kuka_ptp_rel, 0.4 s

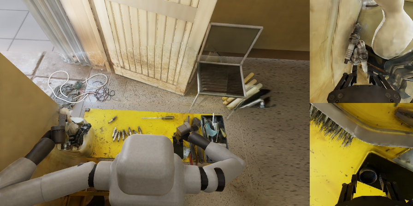R joints 23 44 -62 -102 136 -21 -75, 287 -192 34, 0 0 -100, -87 -49 0, 45. L joints -58 115 87 -127 -121 44 45, 201 504 229, 10 27 -96, 22 -94 -24, 21. Camera -38 -11 1284, 44 -1 -90, 3 -100 2

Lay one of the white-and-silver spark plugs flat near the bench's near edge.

R: PTP_REL {A1 -0.01, A2 0.07, A3 0.09, A4 -0.17, A5 -0.05, A6 -0.04, A7 -0.14}
R: GRIP(48.4)
L: PTP_REL {A1 0.02, A2 -0.28, A3 -0.55, A4 -0.06, A5 -1.23, A6 0.22, A7 1.25}
L: GRIP(21.9)
